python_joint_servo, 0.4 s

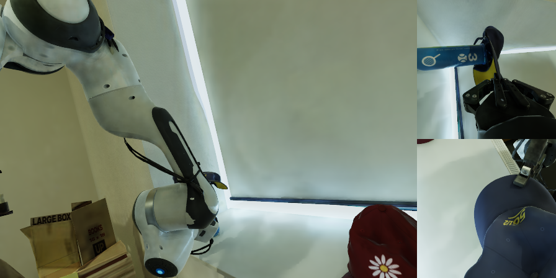R joints -15 29 10 -142 154 84 -88, 633 72 223, 90 34 29, -25 -16 96, 6. Camera 45 -457 344, 79 61 2, 59 -76 -25
arm.servo_j([-0.254, 0.513, 0.174, -2.472, 2.686, 1.468, -1.529])
arm.gripper.move(0.006)

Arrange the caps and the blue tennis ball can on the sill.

arm.servo_j([-0.309, 0.534, 0.214, -2.462, 2.644, 1.468, -1.549])
arm.gripper.move(0.000)
